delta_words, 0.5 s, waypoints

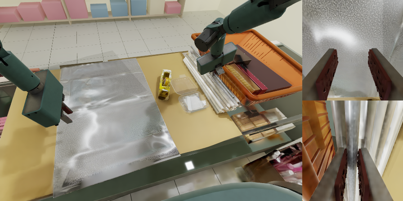R 334 451 544, 37 89 25, -87 43 -24, 8. L -261 436 265, 17 98 5, -29 0 96, 30. Base. Head -16 52. Camera 558, 4 78 62, 100 -6 0

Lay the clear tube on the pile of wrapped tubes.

R right 3 down 6 tipaway 0 close 8 L right 0 open 1 B500500500 E500499
